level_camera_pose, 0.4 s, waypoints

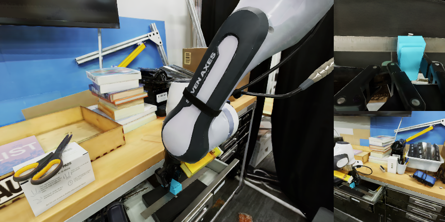R -1 420 402, -13 99 3, -72 -7 -69, 32. Camera 332, -1 37 93, 100 4 0
R500605350487599503428493431032

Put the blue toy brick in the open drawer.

R498609352486599505428494431006
